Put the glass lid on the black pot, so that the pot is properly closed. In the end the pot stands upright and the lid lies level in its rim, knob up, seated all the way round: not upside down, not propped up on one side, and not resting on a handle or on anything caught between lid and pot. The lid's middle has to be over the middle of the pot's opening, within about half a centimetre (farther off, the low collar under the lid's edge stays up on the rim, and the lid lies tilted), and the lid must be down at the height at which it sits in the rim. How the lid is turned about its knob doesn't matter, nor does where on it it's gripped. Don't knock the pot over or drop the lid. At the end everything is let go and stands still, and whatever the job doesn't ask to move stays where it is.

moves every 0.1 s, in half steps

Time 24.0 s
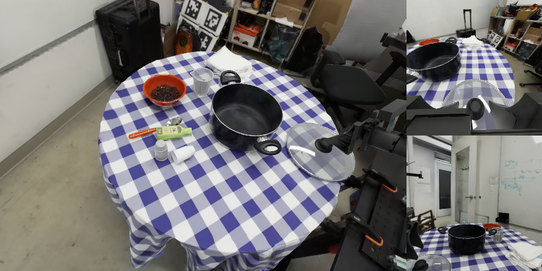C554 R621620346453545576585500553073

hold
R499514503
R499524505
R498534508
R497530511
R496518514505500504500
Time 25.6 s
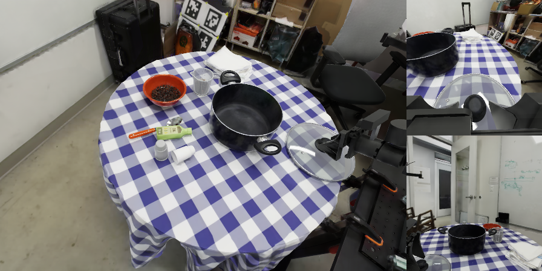C554 R621632347454547575585500552073

R499492505
R499492505
R499492505
R499494503
R499496503
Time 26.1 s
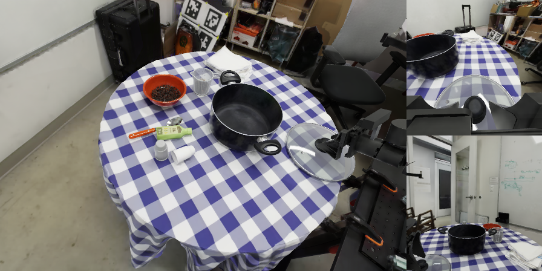C554 R621631348454545576585500552073

hold
hold
R500500500500500500460
R500500500500500500460
R500500500500500500460
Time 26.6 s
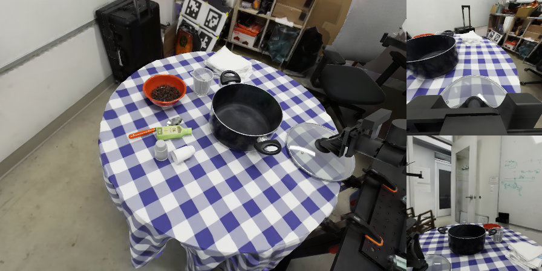C554 R621631348454545576586500552041

R500500500500500500460
R499500498498500501460
R499500498498500501460
R499488498
R500478500
R500454500
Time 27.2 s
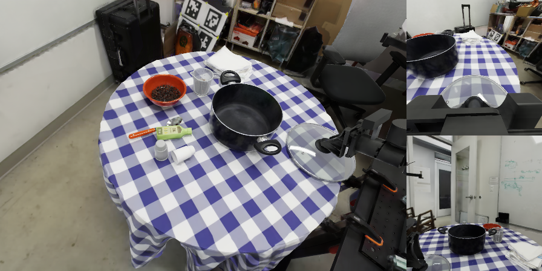C554 R621631347454547576586500552041

R498432501
R493398508
R486366520508500507490
R480338530515500510490
R477354536521500513490
